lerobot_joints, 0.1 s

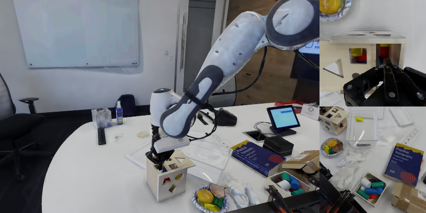R joints 32 45 8 -106 -14 150 40, 478 408 138, 1 0 -100, -14 99 -1, 0. Camera -147 609 661, 90 -28 -35, -29 -96 3
{"j1.pos": 32.1, "j2.pos": 44.8, "j3.pos": 8.1, "j4.pos": -105.8, "j5.pos": -13.8, "j6.pos": 149.8, "j7.pos": 39.7, "grip.pos": 0}

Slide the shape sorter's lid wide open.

{"j1.pos": 30.5, "j2.pos": 46.4, "j3.pos": 8.5, "j4.pos": -105.6, "j5.pos": -13.1, "j6.pos": 151.0, "j7.pos": 38.5, "grip.pos": 0}
